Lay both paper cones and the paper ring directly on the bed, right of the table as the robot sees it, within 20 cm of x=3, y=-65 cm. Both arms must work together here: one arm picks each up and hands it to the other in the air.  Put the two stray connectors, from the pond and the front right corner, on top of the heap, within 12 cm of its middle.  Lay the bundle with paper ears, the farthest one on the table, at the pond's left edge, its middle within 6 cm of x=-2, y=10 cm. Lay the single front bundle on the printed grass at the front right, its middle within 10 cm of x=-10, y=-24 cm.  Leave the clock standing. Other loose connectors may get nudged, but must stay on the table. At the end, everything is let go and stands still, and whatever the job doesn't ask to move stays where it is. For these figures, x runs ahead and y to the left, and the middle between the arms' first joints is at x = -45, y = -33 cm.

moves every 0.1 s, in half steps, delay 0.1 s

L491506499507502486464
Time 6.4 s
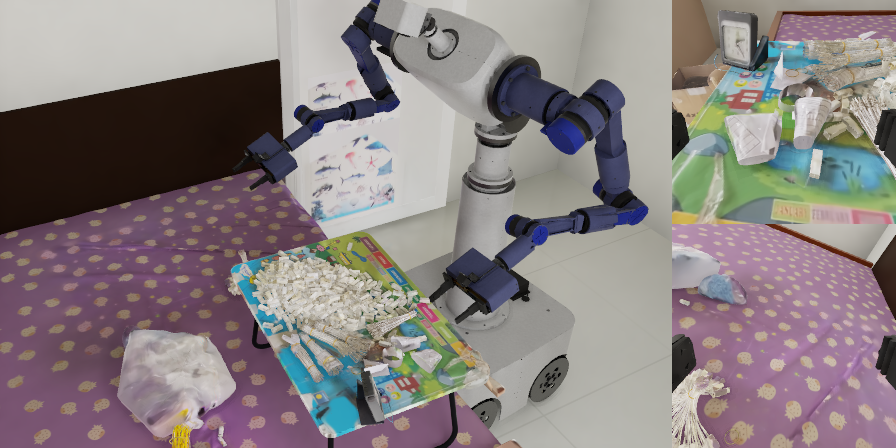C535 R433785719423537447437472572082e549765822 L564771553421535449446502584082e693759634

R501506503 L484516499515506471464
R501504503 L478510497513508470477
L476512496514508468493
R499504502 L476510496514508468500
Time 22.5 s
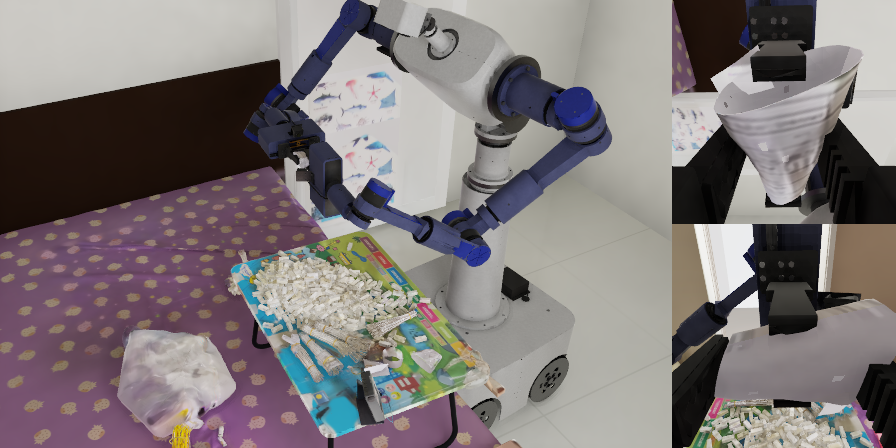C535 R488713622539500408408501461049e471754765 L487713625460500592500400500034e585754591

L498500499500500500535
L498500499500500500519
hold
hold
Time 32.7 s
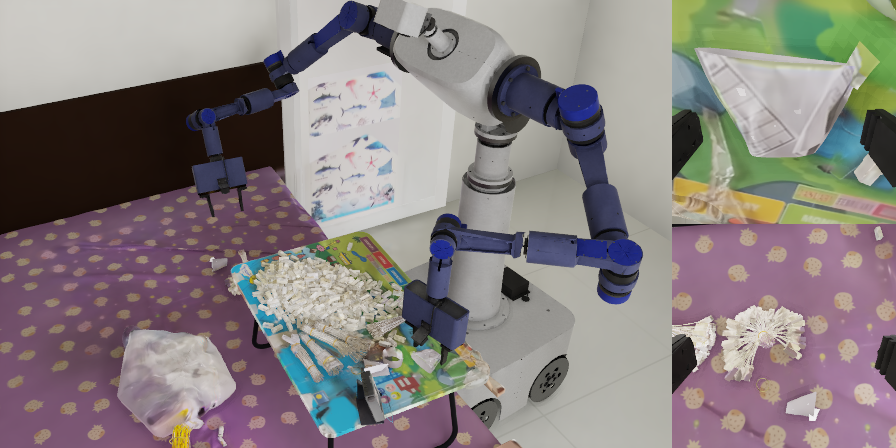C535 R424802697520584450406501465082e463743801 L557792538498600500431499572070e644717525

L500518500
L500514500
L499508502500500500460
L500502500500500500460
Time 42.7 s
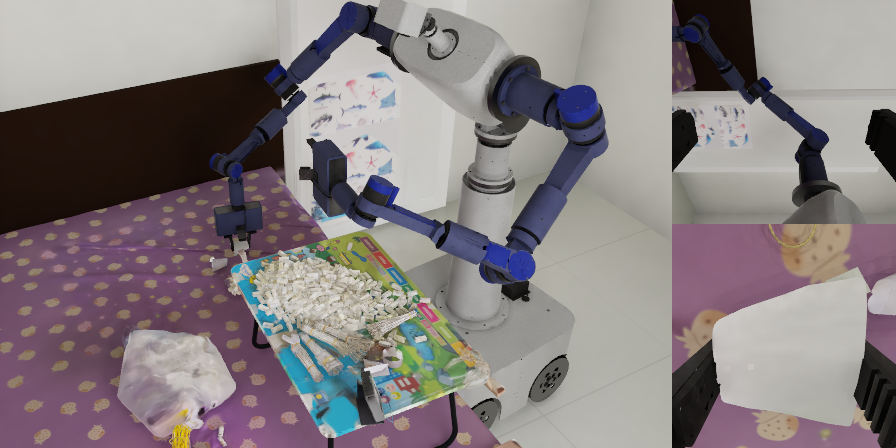C535 R428860729500600500405500468048e469751797 L489708618460501592500400501074e599739551

R500506500
hold
hold
hold
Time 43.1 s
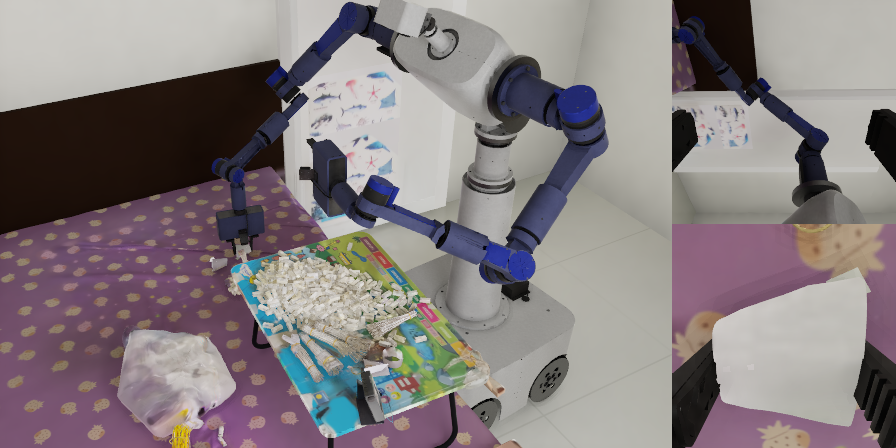C535 R428861729500600500405500468048e471752795 L489708618460501592500400501074e599739551

R501512498
R503524499
R503526499501498498490
R500516500501498498520
R500504500500500500520
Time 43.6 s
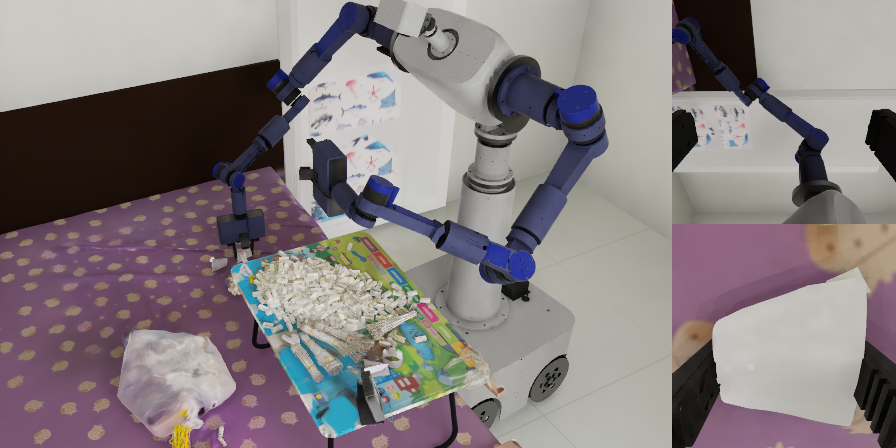C535 R428865729500600501406501467052e471753793 L489708618460501592500400501074e599739551

R500500500499500502515
hold
hold
hold
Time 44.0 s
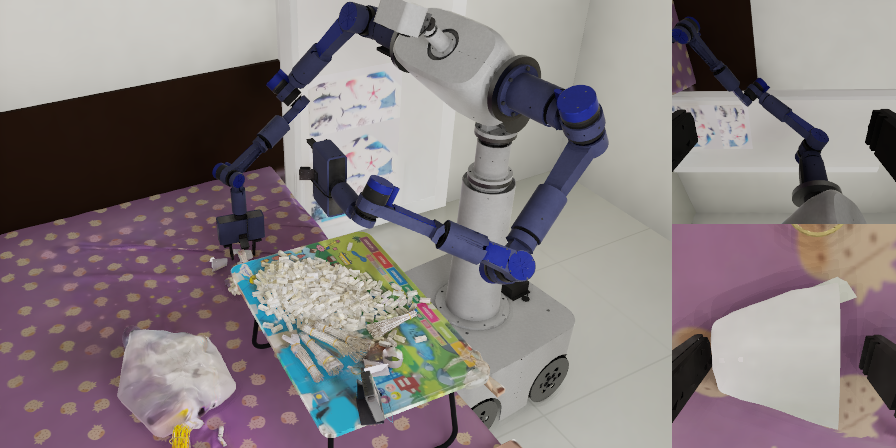C535 R428865728499600500406499467067e471753794 L489708618460501592500400501074e599739551

hold
R500480500
R500460500
R499432502
R499406502
R501400498
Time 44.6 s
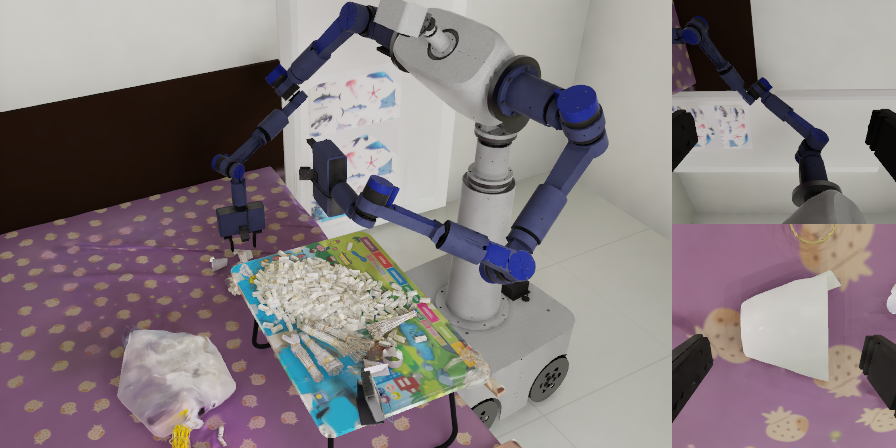C535 R428851728500600500406500467067e468749799 L489708618460501592500400501074e599739551

R502400494
R507402483485500494515
R514404473470498487515
R518410466466498486506
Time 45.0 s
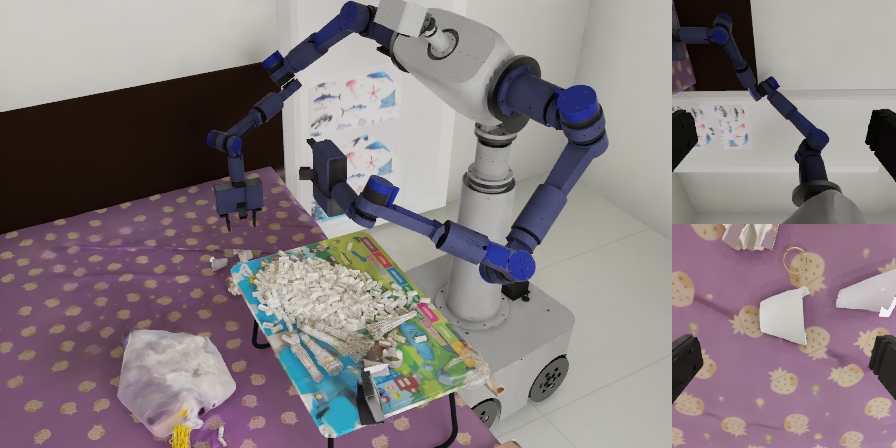C535 R430829724504599489406500466081e465741808 L489708618460501592500400501074e599739551

R526414458466500486500
R527416453466500486500
R528416451466498486500
R526426458466498486500
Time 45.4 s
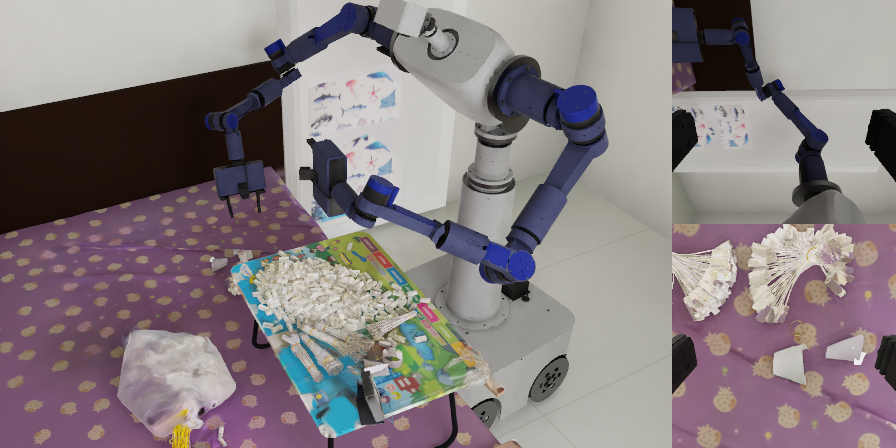C535 R436811713515592463406501465081e465737817 L489708618460501592500400501074e599739551

R521436461466500486500
R511466481483500493500
R504494498
hold
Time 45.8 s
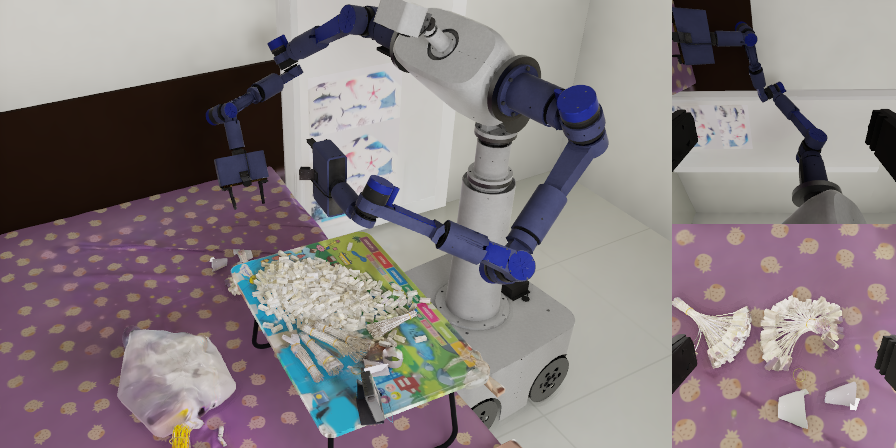C535 R439802708520584450407501464081e466735820 L489708618460501592500400501074e599739550

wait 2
L503516499495500497500e505498496
L510558492480500491500e510490485
L522614479458502484500e520480470
L535660451440502474500e525468459
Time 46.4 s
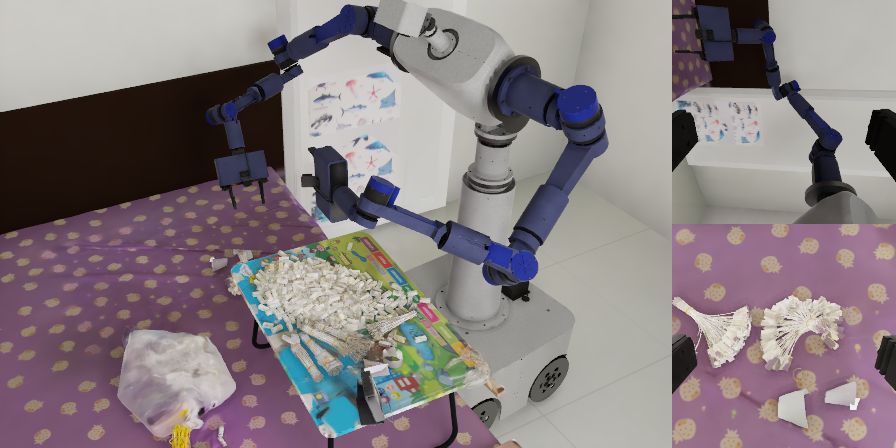C535 R439802708520584450407501464081e466735820 L492721617462518591493402517074e602736547

L551690414426498467500e535460451
L568700372419496462500e542456449
L586692331417492458500e546452449
L602664301417488458500e550452452
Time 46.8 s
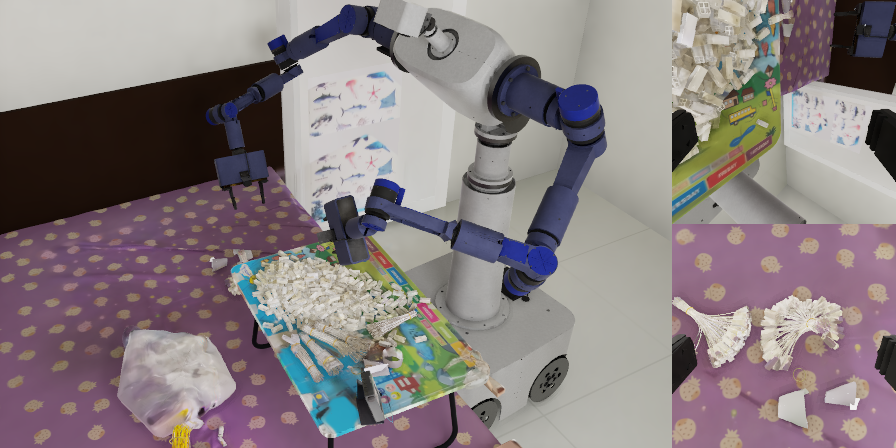C535 R439802708520584450407501464081e466735820 L506764591474575561466434566074e610728537

L612630288420486461500e551454457
L611594297427484465500e546458464
L599558326440486471500e541464472
L579532365455490477500e531474480
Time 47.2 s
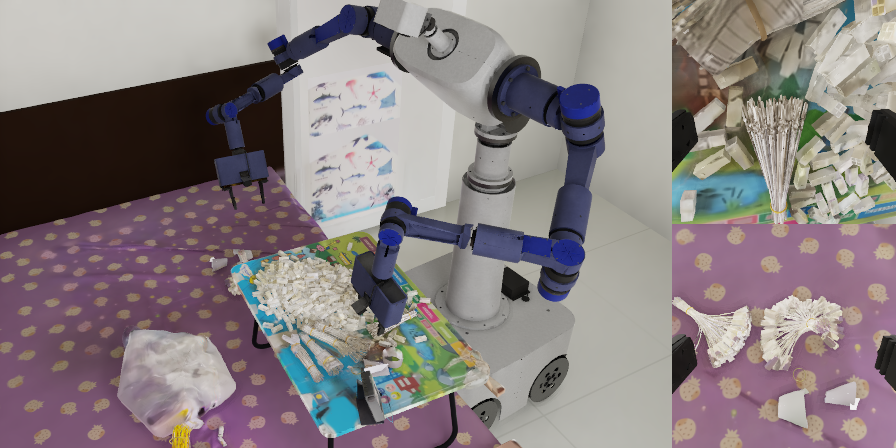C535 R439802708520584450407501464081e466735820 L530786549494599511446488583074e619720530

L547512423475494488500e520486489
L517502471492498497500e511494495
L502500494
hold
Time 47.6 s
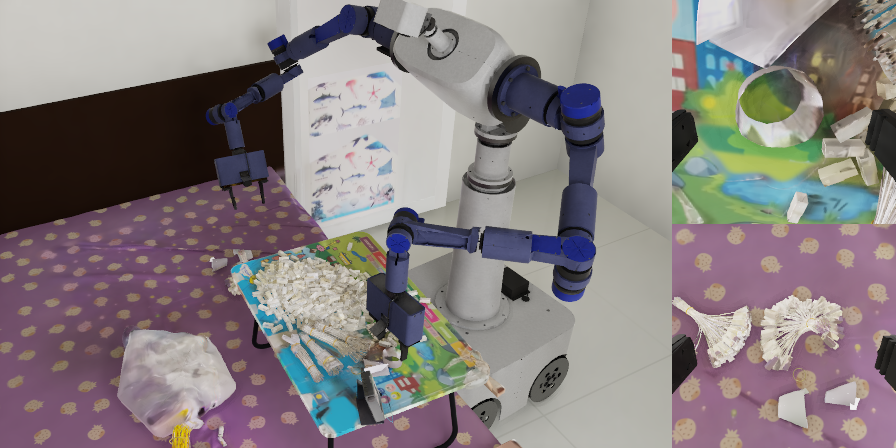C535 R439802708520584450407501464081e466735820 L536787539499600500443500582074e622717528

hold
hold
L500508500498490499484
L500514500498478499484
L500516500499476502493
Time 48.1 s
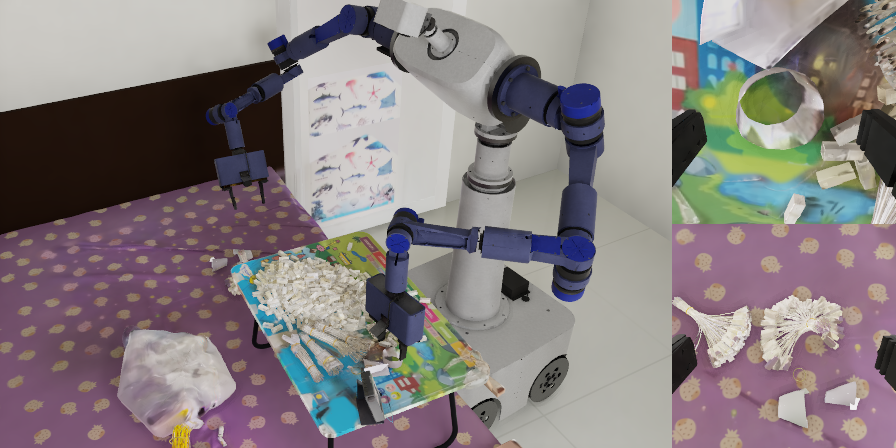C535 R439802708520584450407501464081e466735820 L536788539500600499437500578061e622717528

L499516502500478500500
L500522500500490500500
L500526500
L502516501
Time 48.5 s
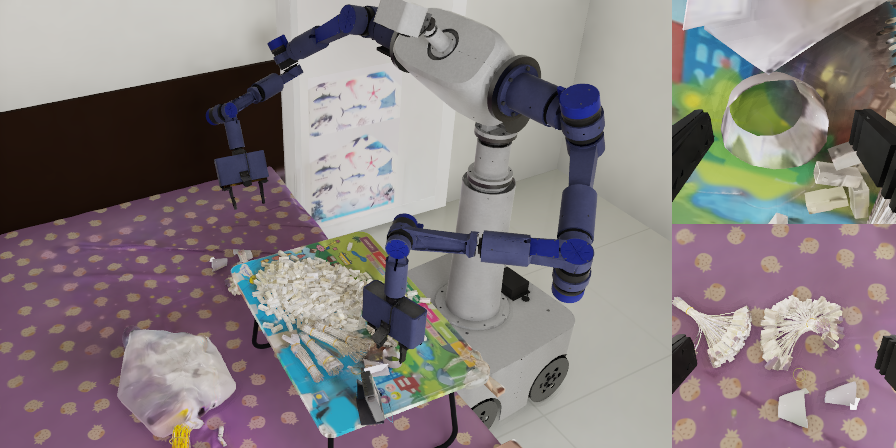C535 R439802708520584450407501464081e466735820 L535793539499600499430500571060e622719529

L502510501
L500510500
L500506500500500500460
L500502500500500500460
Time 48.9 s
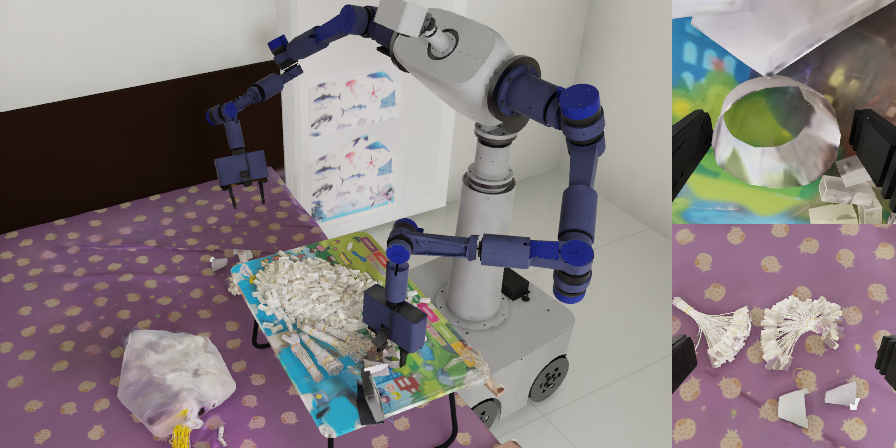C535 R439802708520584450407501464081e466735820 L535795539499600499430500571046e622720529

L500502500500500500460
L500500500500500500460
L500500500500500500460
L500500500500500500460
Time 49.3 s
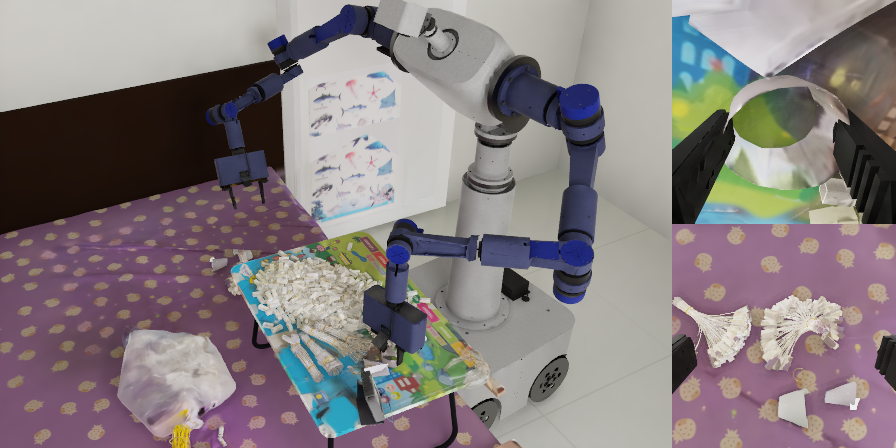C535 R439802708520584450407501464081e466735820 L535795539499600499430500571041e622720529

L500478500
L500458500
L489446517
L481440531
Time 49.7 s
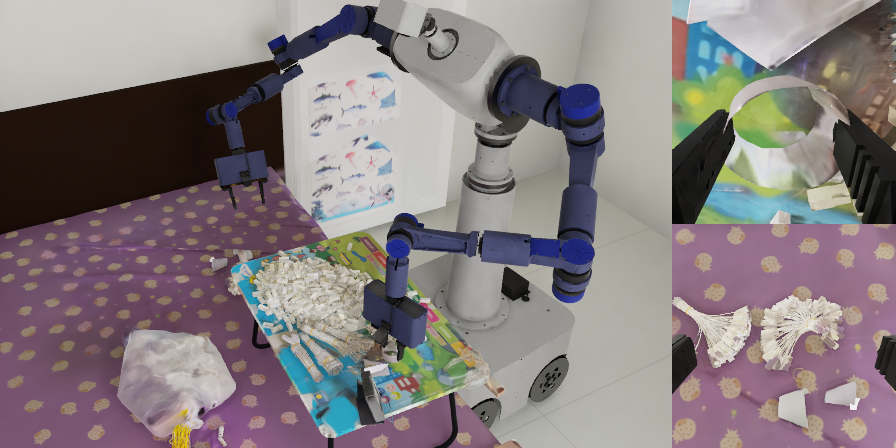C535 R439802708520584450407501464081e466735820 L535788540500600499430501571041e621718528

L487464520
L495490504
hold
hold
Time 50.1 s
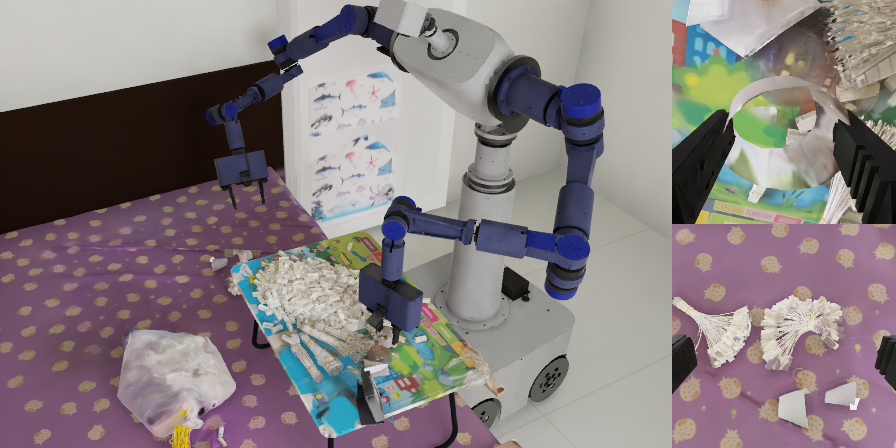C535 R439802708520584450407501464081e466735820 L533783543499600499430500571041e619716528

hold
R508482484494500498489 L492488516507500504490
R517464468489500495489 L482474534515502510490
R527444453483500493494 L471458550523506516490
R535430441478500493500 L462446563528508519490
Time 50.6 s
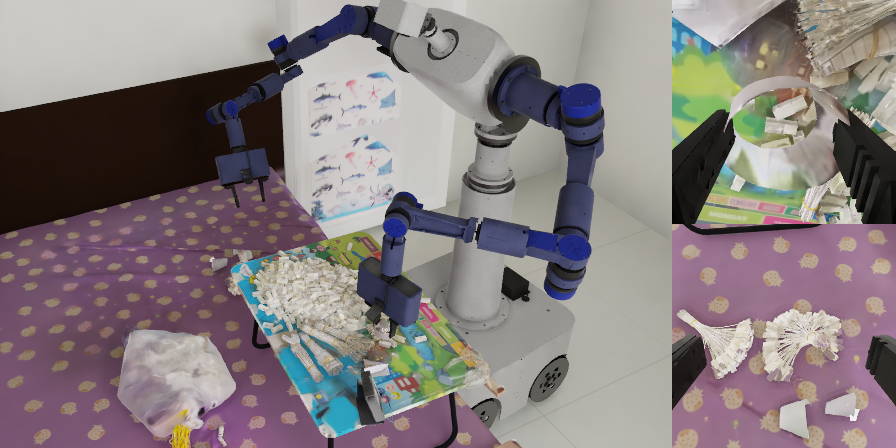C535 R443795702523580444407501464072e466736820 L529778550492599509432488572041e620717528

R538426437478500493500 L461442568533506520490
R538426437480500491500 L462444566533506520490
R538426437477498491500 L461444568530506520490
R537426435477498491500 L461444568530506520490
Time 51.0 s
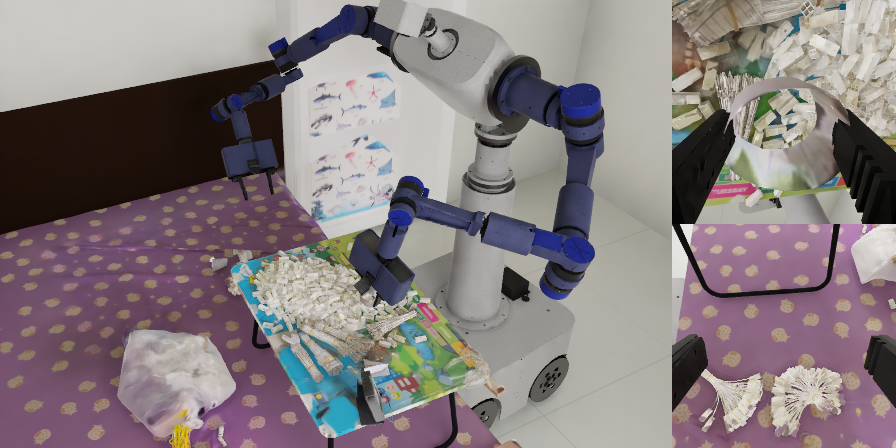C535 R451780689528568432407501464071e466739817 L521765564478592533439461569041e620718529

R535426437480500491500 L461444568530506520490
R537424435477500491500 L460442570531506521490
R539424435477498491500 L461442568531508521490
R538426437477498491500 L462442566533508520490
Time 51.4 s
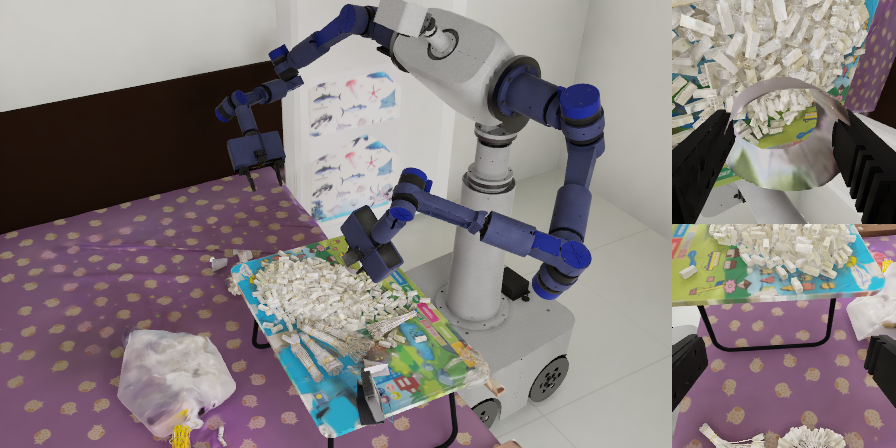C535 R459764675532553422407502463071e467743810 L512753579467577554452437561041e618722531

R538424437477500491500 L461442568533506520490
R538424437480500491500 L461444568530506520490
R537424435478500493500 L463444569530506520490
R537424438477500491500 L463444569531506519490
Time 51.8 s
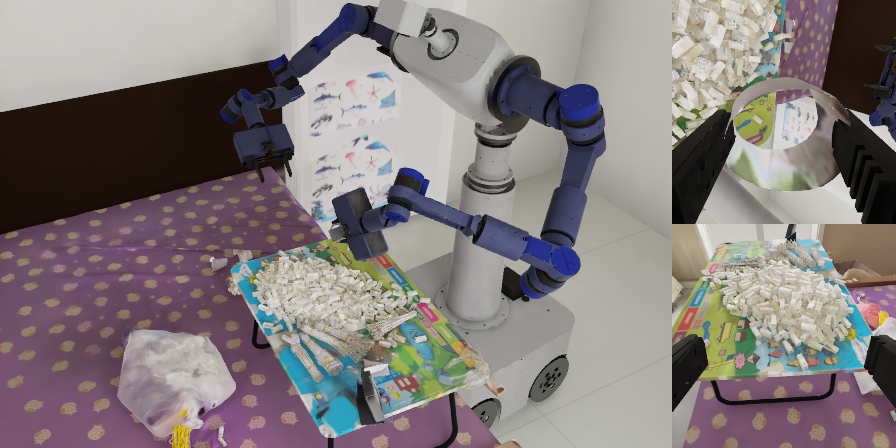C535 R467747661535537414407501463071e468749801 L504740594460557572466418546041e614728535

R540424438477498491500 L461442568533508520490
R538426437477498491500 L463442569531508521490
R538426437477500491500 L463442569530506520490
R538424437478500493500 L463442569531506519490
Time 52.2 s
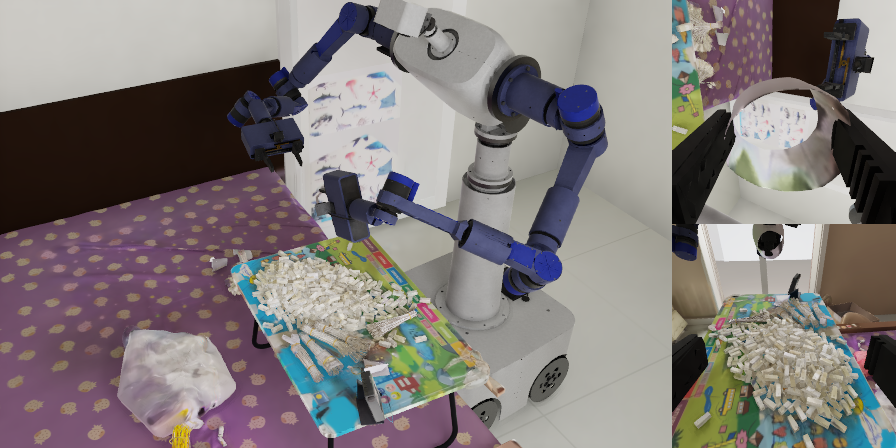C535 R475731647537519409407501462071e471754788 L496727609457532585482405526041e607735543

R537424438478498493500 L464442567533508520490
R539424439478498490500 L464442567533508520490
R532438449481500492500 L469452556526506515490
R524454461486500495500 L476466542518504512490
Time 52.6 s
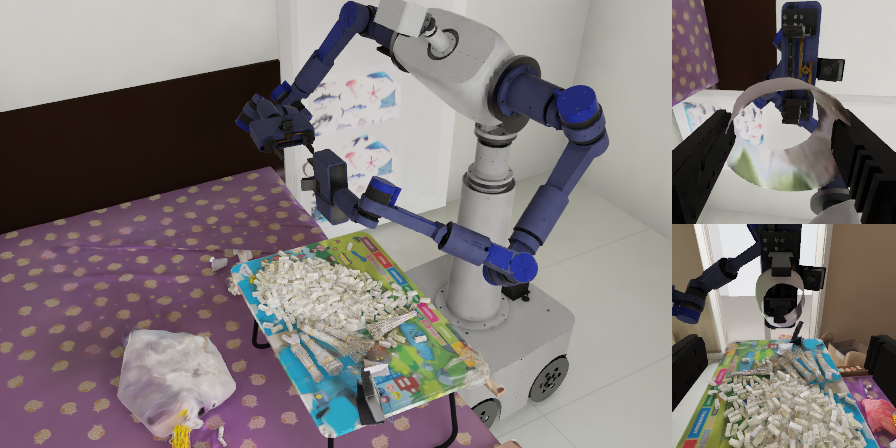C535 R483716635539503408408500461071e474758775 L488715622459506591497400505041e600741552

R513476480494500498500 L489482524510502507490
R503492495 L498494506
hold
hold
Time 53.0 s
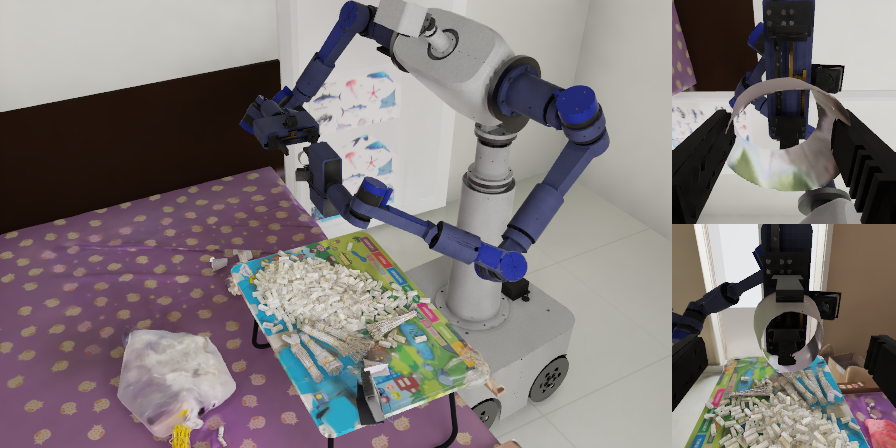C535 R485712632539500408408500461071e476759770 L487713625460500592500400500041e597743556

hold
R505502489
R507504478501498498500
R510504475
R510504475
R510502475
